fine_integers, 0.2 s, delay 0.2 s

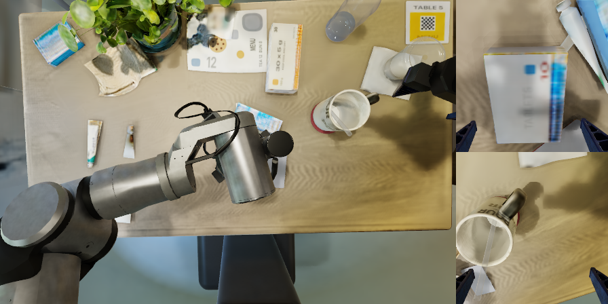R 388 -313 245, 0 0 -100, -40 -91 0, 103. L 293 4 59, -3 -1 -100, 61 -79 -1, 91. Camera 333 25 699, -5 2 -100, -3 -100 -2
38792,-31340,24462,30731,-6485,-40,10251,29346,392,5867,29751,10063,-426,9130

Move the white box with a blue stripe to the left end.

38790,-31364,24443,30734,-6487,-36,10340,29304,478,2482,29791,10135,-471,9139
